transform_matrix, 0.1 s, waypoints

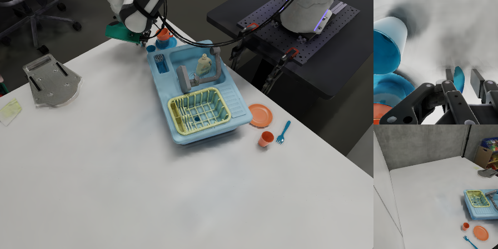R 456 -456 15, -21 -12 -97, 50 -86 0, 30. Camera 818 228 657, -32 -33 -89, -73 68 1
matrix: 0.837 0.503 -0.215 0.456 0.488 -0.864 -0.121 -0.456 -0.246 -0.003 -0.969 0.015; gripper: 0.030

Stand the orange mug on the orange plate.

matrix: 0.771 0.605 -0.197 0.452 0.596 -0.795 -0.109 -0.453 -0.222 -0.034 -0.974 0.064
